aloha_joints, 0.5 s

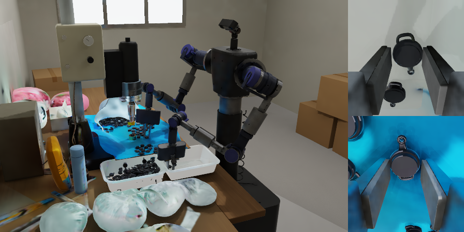R joints 125 -95 -89 -91 7 114 146, 462 -143 110, 14 20 -97, -82 57 -1, 25. L joints 63 92 -58 -90 -20 105 -143, 410 168 21, 1 -15 -99, 100 0 1, 26. Camera 935 1678 930, -32 -88 -34, -94 34 0
[1.096, 1.603, -1.021, -1.567, -0.347, 1.834, -2.488, 0.29, 2.176, -1.650, -1.558, -1.591, 0.117, 1.987, 2.542, 0.28]

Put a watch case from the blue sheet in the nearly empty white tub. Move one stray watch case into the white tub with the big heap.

[1.092, 1.603, -1.027, -1.592, -0.350, 1.862, -2.492, 0.15, 2.187, -1.651, -1.555, -1.606, 0.117, 2.012, 2.543, 0.16]
